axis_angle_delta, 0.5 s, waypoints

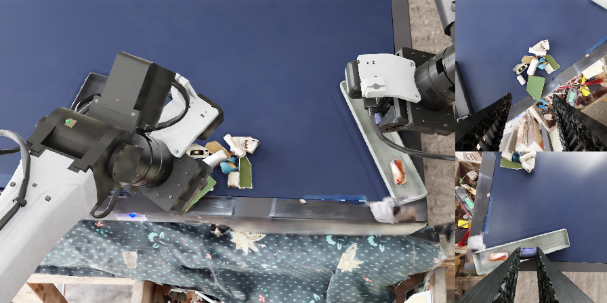R 472 -138 171, 11 48 -87, 99 4 14, 25. L 399 120 174, 37 -27 -89, -64 -77 -3, 66. Camera -15 21 940, 50 5 -87, 1 -100 -5

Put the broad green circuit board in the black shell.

right position: -0.2 -0.3 -0.2; rotation: -0.24 0.97 0.01 0.9; gripper: 2.1
left position: 0.0 0.0 0.0
